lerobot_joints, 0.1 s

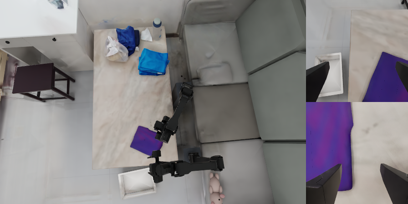R joints 60 116 102 -68 19 88, 258 50 114, 36 -4 -93, -46 -88 -13, 48. L joints 0 71 73 -45 0 0, 353 288 265, 74 -1 -67, -1 -100 0, 86. Camera 321 119 1363, -2 -22 -97, -100 7 0
{"right_j1.pos": 60.1, "right_j2.pos": 116.4, "right_j3.pos": 102.3, "right_j4.pos": -67.5, "right_j5.pos": 19.2, "right_j6.pos": 87.8, "right_grip.pos": 56, "left_j1.pos": 0.0, "left_j2.pos": 70.6, "left_j3.pos": 73.1, "left_j4.pos": -44.6, "left_j5.pos": 0.3, "left_j6.pos": 0.3, "left_grip.pos": 100}

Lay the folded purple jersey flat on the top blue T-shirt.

{"right_j1.pos": 60.0, "right_j2.pos": 116.5, "right_j3.pos": 102.5, "right_j4.pos": -67.3, "right_j5.pos": 19.1, "right_j6.pos": 87.3, "right_grip.pos": 58, "left_j1.pos": 0.0, "left_j2.pos": 70.6, "left_j3.pos": 73.1, "left_j4.pos": -44.6, "left_j5.pos": 0.3, "left_j6.pos": 0.3, "left_grip.pos": 100}
